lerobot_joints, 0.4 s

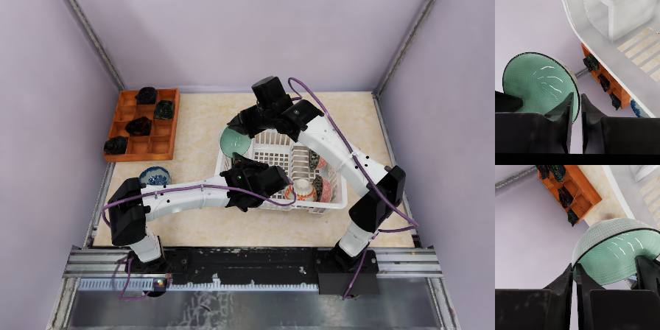R joints 41 97 101 -45 -4 100, 339 44 311, 51 56 -66, -62 -29 -73, 4. L joints -69 97 76 -41 -60 49, 274 37 228, 89 8 -45, -45 26 -85, 9. Camera -154 -17 947, 48 3 -87, 0 -100 -3
{"right_j1.pos": 40.9, "right_j2.pos": 96.8, "right_j3.pos": 100.7, "right_j4.pos": -44.7, "right_j5.pos": -4.3, "right_j6.pos": 99.7, "right_grip.pos": 5, "left_j1.pos": -69.2, "left_j2.pos": 96.9, "left_j3.pos": 76.0, "left_j4.pos": -40.9, "left_j5.pos": -60.4, "left_j6.pos": 49.5, "left_grip.pos": 11}

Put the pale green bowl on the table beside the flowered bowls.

{"right_j1.pos": 40.8, "right_j2.pos": 96.8, "right_j3.pos": 100.8, "right_j4.pos": -44.7, "right_j5.pos": -4.2, "right_j6.pos": 99.9, "right_grip.pos": 32, "left_j1.pos": -69.3, "left_j2.pos": 96.9, "left_j3.pos": 76.2, "left_j4.pos": -41.1, "left_j5.pos": -60.2, "left_j6.pos": 49.0, "left_grip.pos": 0}
